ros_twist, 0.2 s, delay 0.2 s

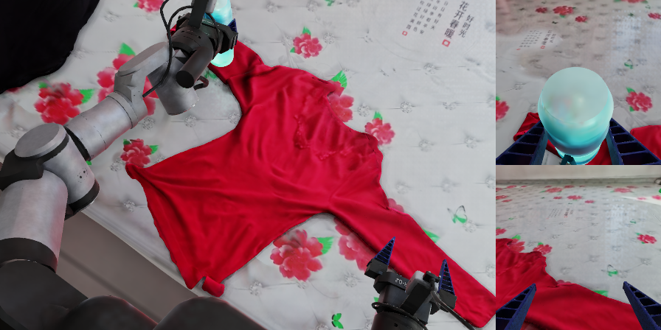R 445 -217 167, 95 14 -27, 14 -99 -1, 103. L 661 393 196, 86 18 -48, 20 -98 -1, 60. Camera 143 -14 1185, 25 16 -95, 54 -84 0

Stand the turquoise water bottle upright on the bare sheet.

right_twist: {linear: {x: 0.000, y: 0.000, z: 0.000}, angular: {x: 0.00, y: 0.00, z: 0.00}}
right_gripper: {position: 0.103}
left_twist: {linear: {x: -0.140, y: 0.021, z: 0.004}, angular: {x: -0.03, y: 0.02, z: -0.31}}
left_gripper: {position: 0.021}
